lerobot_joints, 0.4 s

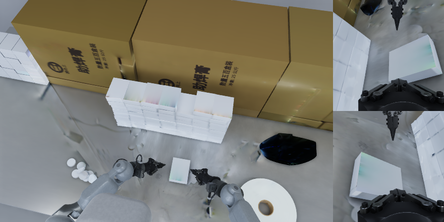R joints -42 21 -21 95 2 14 -24, 484 -192 105, 45 65 -61, 80 2 60, 2. L joints 50 -67 4 -100 38 11 45, 480 -37 104, 47 -63 -61, -80 -2 -60, 2. Camera 7 -169 1511, 50 12 -86, 22 -98 -1
{"right_j1.pos": -42.5, "right_j2.pos": 21.4, "right_j3.pos": -20.6, "right_j4.pos": 95.1, "right_j5.pos": 2.0, "right_j6.pos": 14.4, "right_j7.pos": -24.3, "right_grip.pos": 2, "left_j1.pos": 50.4, "left_j2.pos": -66.9, "left_j3.pos": 4.3, "left_j4.pos": -99.9, "left_j5.pos": 38.0, "left_j6.pos": 11.1, "left_j7.pos": 44.9, "left_grip.pos": 3}

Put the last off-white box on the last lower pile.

{"right_j1.pos": -44.1, "right_j2.pos": 22.4, "right_j3.pos": -21.8, "right_j4.pos": 92.4, "right_j5.pos": 0.1, "right_j6.pos": 16.7, "right_j7.pos": -22.2, "right_grip.pos": 3, "left_j1.pos": 51.7, "left_j2.pos": -69.5, "left_j3.pos": 5.5, "left_j4.pos": -97.2, "left_j5.pos": 40.5, "left_j6.pos": 10.1, "left_j7.pos": 42.8, "left_grip.pos": 3}
